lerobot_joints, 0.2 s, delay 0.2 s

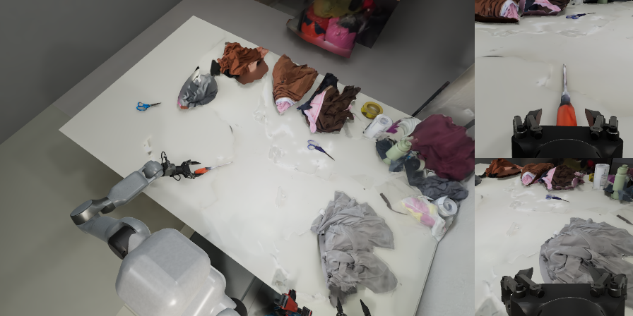R joints 55 -42 -67 94 37 -27 -79, 296 -572 267, 70 41 -59, 48 -88 -3, 89. L joints 81 -33 -34 -97 -36 13 31, 467 336 41, 69 -49 -53, -58 -81 0, 71. Camera 120 -162 1367, 36 25 -90, 57 -82 0
{"right_j1.pos": 55.4, "right_j2.pos": -41.8, "right_j3.pos": -67.2, "right_j4.pos": 93.8, "right_j5.pos": 37.1, "right_j6.pos": -26.7, "right_j7.pos": -79.2, "right_grip.pos": 100, "left_j1.pos": 81.1, "left_j2.pos": -33.1, "left_j3.pos": -33.7, "left_j4.pos": -96.8, "left_j5.pos": -35.9, "left_j6.pos": 13.4, "left_j7.pos": 31.1, "left_grip.pos": 80}

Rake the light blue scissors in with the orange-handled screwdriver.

{"right_j1.pos": 55.4, "right_j2.pos": -41.8, "right_j3.pos": -67.2, "right_j4.pos": 93.8, "right_j5.pos": 37.1, "right_j6.pos": -26.7, "right_j7.pos": -79.2, "right_grip.pos": 100, "left_j1.pos": 79.7, "left_j2.pos": -33.9, "left_j3.pos": -32.0, "left_j4.pos": -95.9, "left_j5.pos": -35.1, "left_j6.pos": 13.1, "left_j7.pos": 30.9, "left_grip.pos": 81}
